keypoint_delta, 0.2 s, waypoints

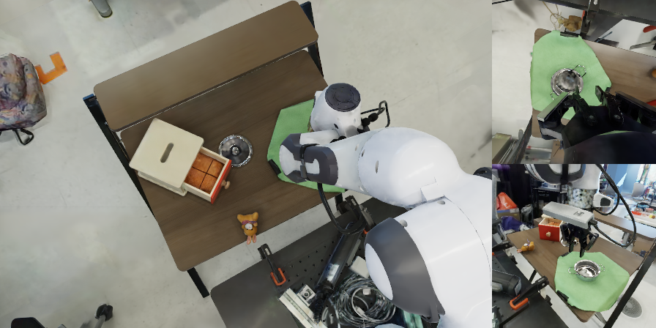R 183 1107 359, 0 100 -1, -77 -1 -64, 43. Camera 1197, 0 96 28, 100 0 0

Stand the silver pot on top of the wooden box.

R501517502503500505497500498
